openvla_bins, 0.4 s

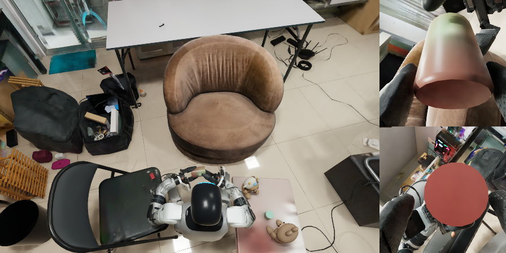R 80 265 1135, -86 -51 -2, 1 -6 100, 74. L 32 262 1140, 91 -34 26, 16 83 54, 59. Camera 1637, -1 -57 -82

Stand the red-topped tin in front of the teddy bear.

120 124 127 128 128 128 255 128 128 128 128 128 128 62
